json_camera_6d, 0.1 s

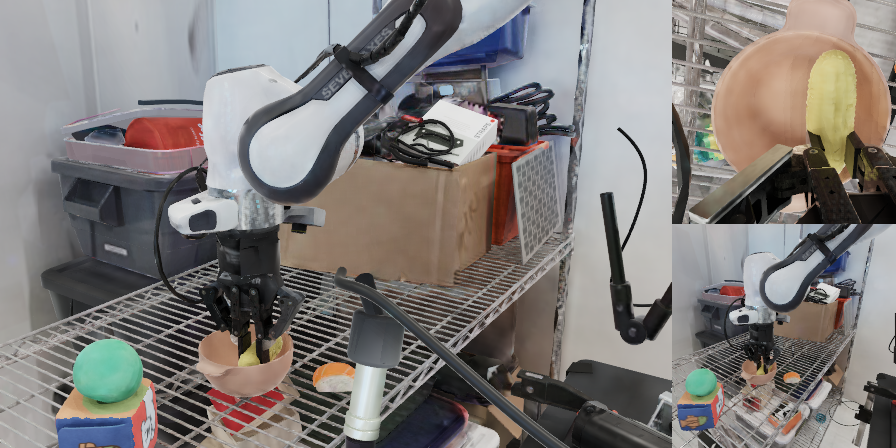R -102 162 839, 2 97 26, 93 8 -36, 21. Camera 447, 0 -96 -28
{"arm": {"position": [-0.102, 0.162, 0.839], "rotation": [0.364, -0.244, 0.899, 0.931, 0.079, -0.355], "gripper": 0.021}}

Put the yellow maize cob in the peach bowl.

{"arm": {"position": [-0.110, 0.182, 0.852], "rotation": [0.356, -0.263, 0.897, 0.934, 0.097, -0.343], "gripper": 0.043}}
